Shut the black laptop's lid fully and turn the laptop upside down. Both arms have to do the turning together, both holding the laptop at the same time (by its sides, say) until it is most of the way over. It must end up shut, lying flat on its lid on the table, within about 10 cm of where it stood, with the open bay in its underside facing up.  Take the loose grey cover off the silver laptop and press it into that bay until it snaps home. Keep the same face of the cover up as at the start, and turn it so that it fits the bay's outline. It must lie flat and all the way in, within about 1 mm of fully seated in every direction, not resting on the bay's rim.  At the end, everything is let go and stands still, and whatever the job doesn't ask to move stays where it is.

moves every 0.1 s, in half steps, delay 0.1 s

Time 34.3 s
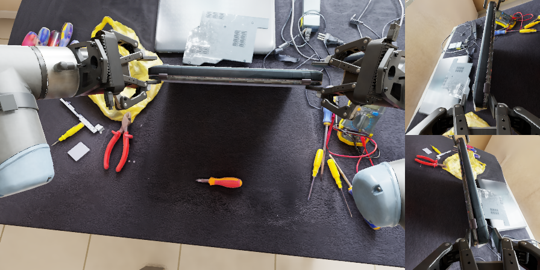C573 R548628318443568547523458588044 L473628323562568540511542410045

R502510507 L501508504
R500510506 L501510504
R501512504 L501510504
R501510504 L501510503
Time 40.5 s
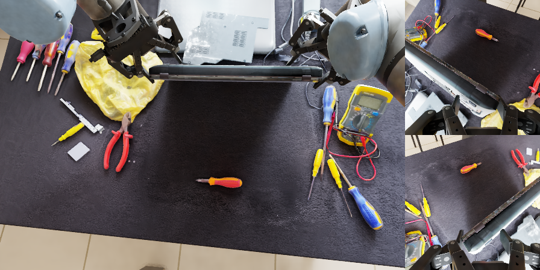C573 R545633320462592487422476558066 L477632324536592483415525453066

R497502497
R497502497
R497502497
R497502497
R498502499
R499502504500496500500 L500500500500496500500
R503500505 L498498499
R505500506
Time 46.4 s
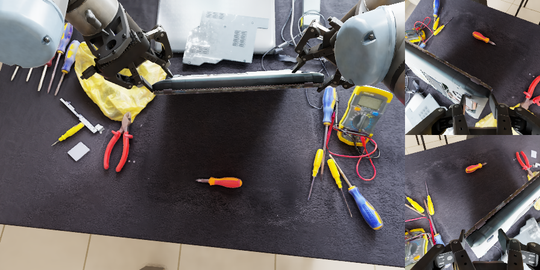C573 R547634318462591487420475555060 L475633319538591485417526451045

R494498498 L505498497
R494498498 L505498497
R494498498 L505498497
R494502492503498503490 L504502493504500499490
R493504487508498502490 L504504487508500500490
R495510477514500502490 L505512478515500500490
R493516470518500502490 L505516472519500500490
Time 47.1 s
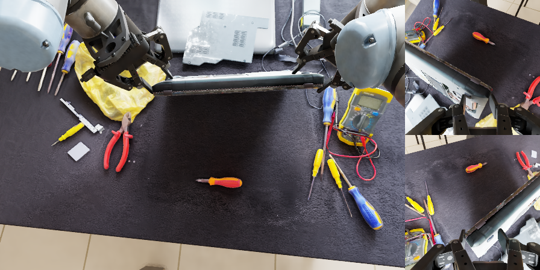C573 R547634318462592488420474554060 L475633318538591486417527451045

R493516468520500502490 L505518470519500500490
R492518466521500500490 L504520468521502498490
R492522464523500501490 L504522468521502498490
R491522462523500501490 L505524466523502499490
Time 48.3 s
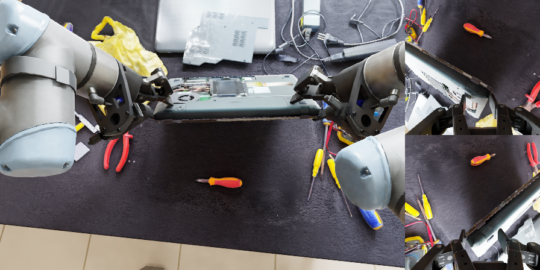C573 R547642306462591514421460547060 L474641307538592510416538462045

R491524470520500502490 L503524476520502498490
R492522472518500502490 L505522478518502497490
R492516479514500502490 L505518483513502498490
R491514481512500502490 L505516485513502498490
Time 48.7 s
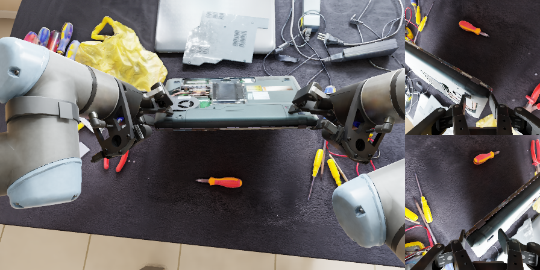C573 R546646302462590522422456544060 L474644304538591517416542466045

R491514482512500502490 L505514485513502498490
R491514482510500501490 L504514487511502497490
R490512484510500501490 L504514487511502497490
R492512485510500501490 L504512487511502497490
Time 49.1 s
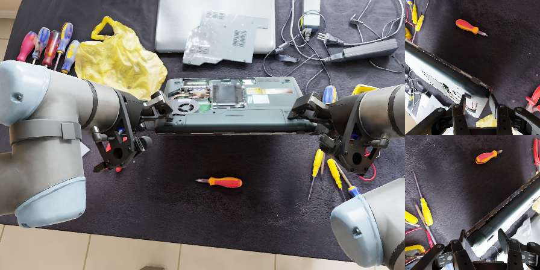C573 R546648300462589526422454542060 L473646302538590522416543468045

R492510487510500501490 L506512489509502499490
R492510487508500500490 L506510489509502499490
R493508489508500500490 L505510491507502498490
R493506489506498500490 L505508491507502498490
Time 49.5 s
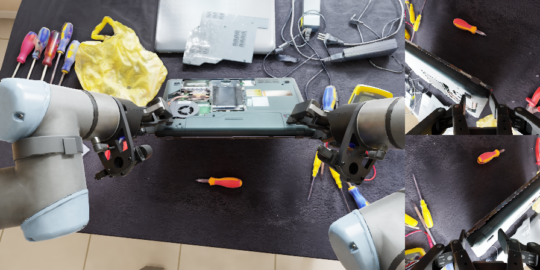C573 R546649299462588530422453541060 L473648301538589526416545470045

R492506491506498502490 L505508491505502497490
R492506491 L507508492505502497490
R492506491 L506508494505502497490
R492506491 L506506494
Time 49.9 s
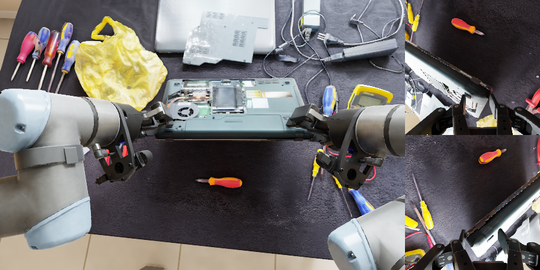C573 R546650298462587532422452539060 L473649300538588528416546472045

R492506493504498501490 L506506494504502499490
R492506493 L506506494
R492506493 L506506494504502499490
R492506493 L506506494
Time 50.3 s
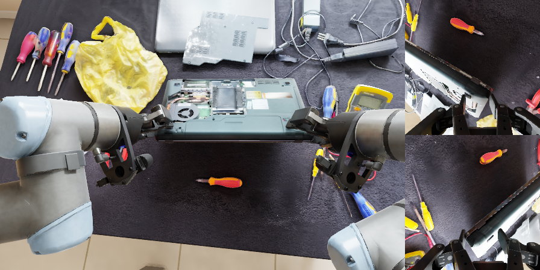C573 R546651297462586533422451539060 L473649300538588529416546473045

R492506493501498503490 L506506494505502497490
R492506493 L506506494505502497490
R492506493503496503490 L506506494505502497490
R492506491 L506506494
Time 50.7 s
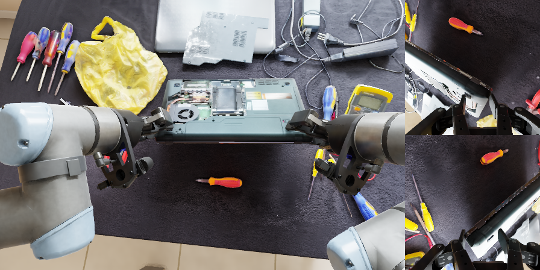C573 R546652297462586534422451538060 L473650299538587531416547474045

R492504493 L506504495
R492502493 L505502497
R491502495 L505502497
R493500496 L505500497
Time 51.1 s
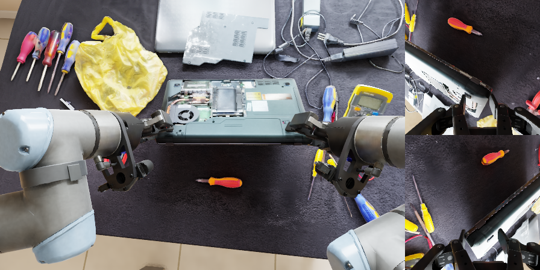C573 R546652296461586535422450537059 L473651299539587532416547474045

R492500498 L505500497
R492500498 L505500497
R492500498 L504500499
R492500498 L506500500
R492500498 L506500500
R492506493504498501490 L506506495505502497490
R491512489506498502490 L505512491509504499490
R491522482508496502490 L504522487515504498490
R490530478509492505490 L504528482520504498490
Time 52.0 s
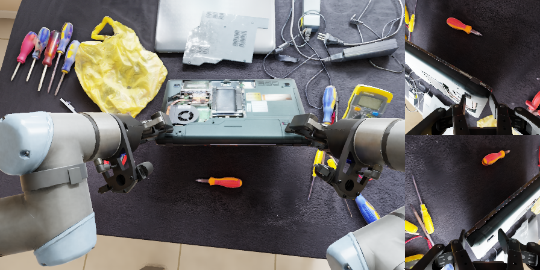C573 R545653296461585536422449536059 L473652299539586533416548475045

R491526481507492504490 L505524485518504497490
R491530481505488506490 L503528484518504497490
R492532479500486506490 L504530482520502498490
R493530481500486506490 L505528485518502497490
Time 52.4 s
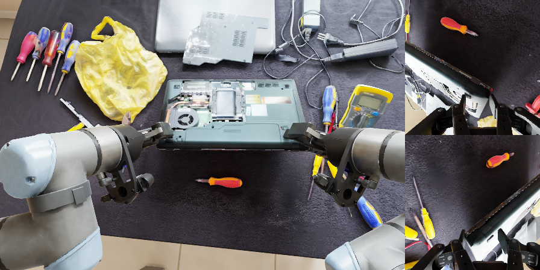C573 R545657294459583537422447533059 L472655297539583539415549480045

R493532481498484506490 L505530485516504497490
R493532483496482507490 L505532485512506495490
R493532483496482507490 L504532487509508497490
R493526487496486505490 L506526489508506496490
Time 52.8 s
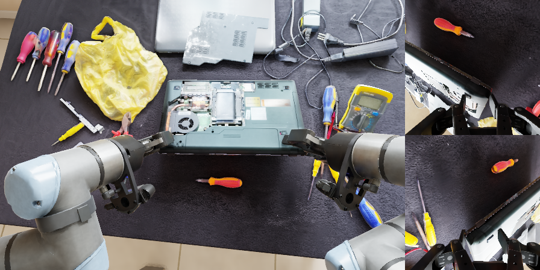C573 R545660292455583534421445528060 L472659295540580544416551484045

R493522489496486505490 L505526491505506497490
R494520492496488505490 L505524491503508497490
R494520492497488503490 L505524491503508497490
R494520492499488504490 L505524491503508497490
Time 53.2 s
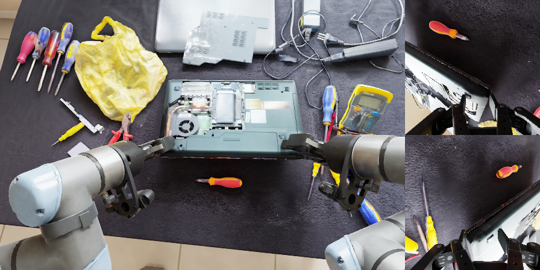C573 R545664290452582530421445525060 L472662294542578545416552488045

R494514494499490504490 L504520493501506498490
R494514494499490504490 L504518493501506498490
R493512496499492502490 L504518495
R493512496501492503490 L506518495501506498490
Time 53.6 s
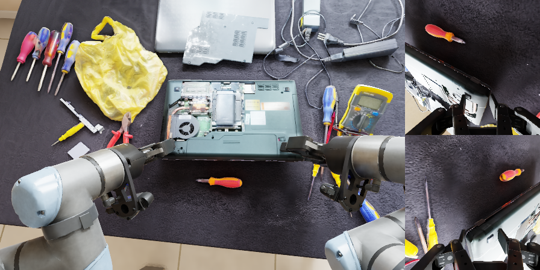C573 R545666290450582528420444522060 L472664293544578545416553490045

R495512496501492503490 L506518495
R495512496501494503490 L506516495503506499490
R495510496501494503490 L506514495
R495508496 L506512495
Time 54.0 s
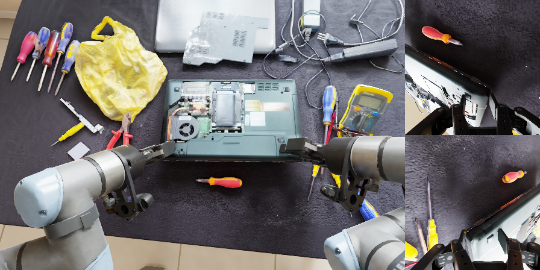C573 R544667289449582527420444520060 L472666293544578545416553492045

R495508496 L506512495
R495508496501496503490 L504510495503502497490
R495508496 L504510495
R495508496 L504510495
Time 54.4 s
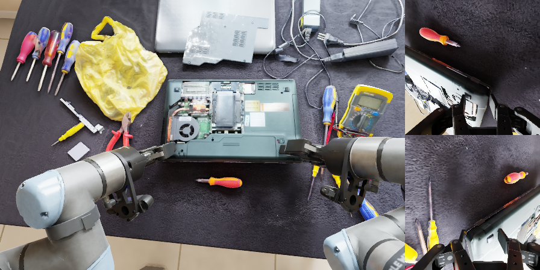C573 R544669289448582526420443519060 L472667293545577545416553493045

R495506496502496501490 L506510495503502499490
R495506496 L506510495
R495506496 L506508495
R495506496502498501490 L506508495501504498490
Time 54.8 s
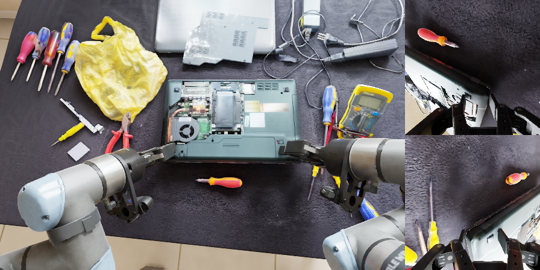C573 R544669289448581526420443518060 L472668293545576546416554494045

R495506496504498501490 L506508495
R495508496 L506508495503504499490
R495508496 L506508495
R495508496504498501490 L506508495
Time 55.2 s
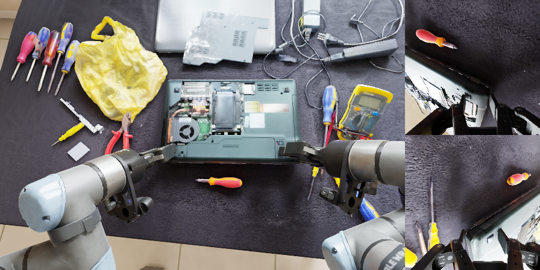C573 R544670289448581527420443517059 L472669293546576546416554495045

R495506496 L506508495503502497490
R495504496 L506508495
R494502498 L505506497
R496502499 L505504497
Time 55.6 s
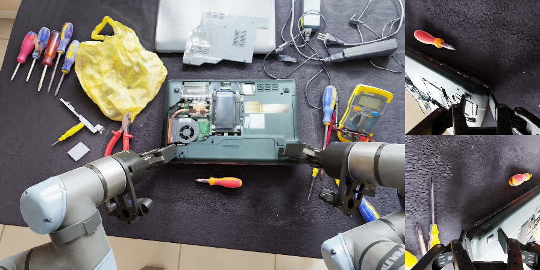C573 R544671289448581528420442516059 L472670292546575547416554496045

R496500499 L505502497
R496500499 L505502497
R496500499 L505500497
R496500499 L505500497
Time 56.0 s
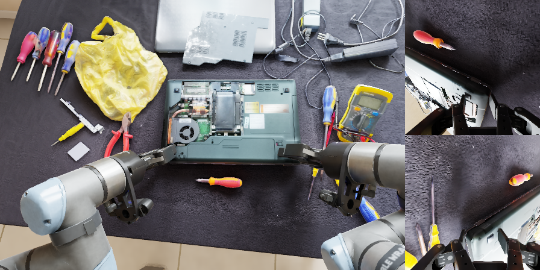C573 R544671289448581528420442516059 L472670293546575547416554496045

R496500499 L505500497
R499500497502498501514 L505502497500502500514
L503502497
R503500497502498501508 L501504496500502500506
R507500498500498500508 L499504497500502500506
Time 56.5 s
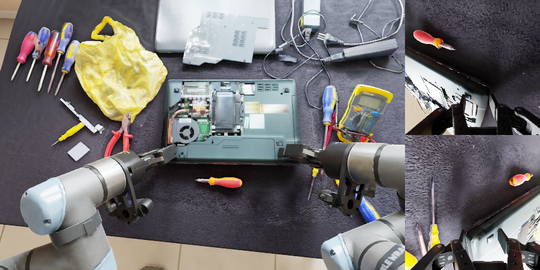C573 R544671289448580528420442515059 L472670292546575547416554496046

R511498497500498500512 L494502498500500500510
R515498498 L490498499
R518488497 L485486500500500500505
R520478498500500500505 L484476499500500500507
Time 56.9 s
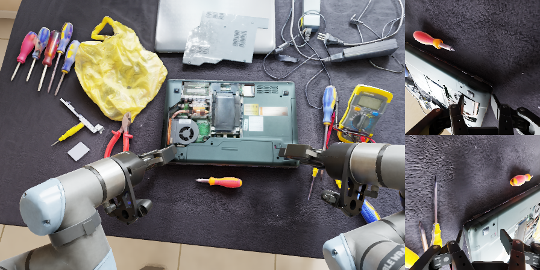C573 R545671288447580528420442515069 L472670292547575547416554497053

R519456500 L482454498
R517438499 L481438500
R511416512498506499500 L487422507498502499500
R505400523494510498500 L494414513
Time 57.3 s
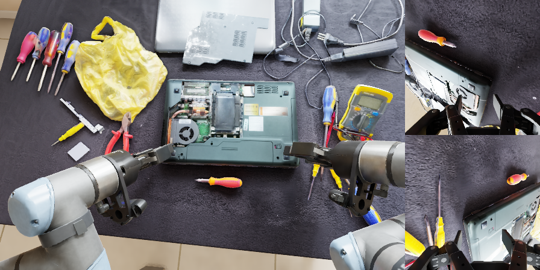C573 R547666288447580528420442515072 L470666292547575547416554497058

R498410560487526496500 L504420533493506502494
R495426595481540494500 L512428550491510503494
R488448630473556492500 L520450576486516506487
R487466655469566490500 L526466596483520507487
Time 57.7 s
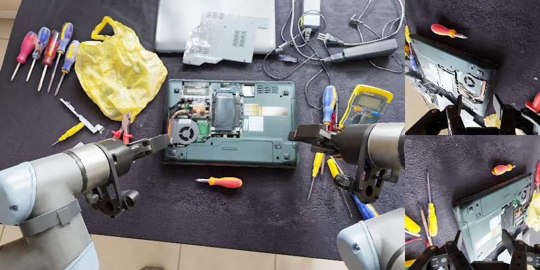C573 R547656295451582529421444524072 L470656296547576545416554497056

R484476671466572489494 L532482613481522509485
R483486679464576489494 L535492622478524510486
R482488683464578489492 L536498627478526510485
R482490683464578489490 L537502629476526511486
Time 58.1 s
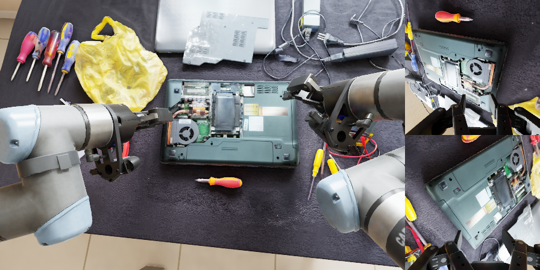C573 R546652315463588530430453553070 L473653308548580535414551501043

R482490683464578487494 L537502629476528511484
R482492683464578487500 L537502629476526511486
R482492683464578487500 L537504629476526509484
R482492683464580487500 L537504629478526510486
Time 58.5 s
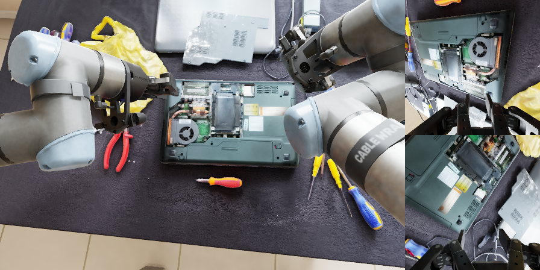C573 R543651337477594526450466580063 L477653324548585521412548505029

R483500681464578487500 L536512627478526510485
R483506679464578489500 L535520622478526510487
R484530671464574489496 L533538615479524508487
R486552665466572489500 L530554610481524509489
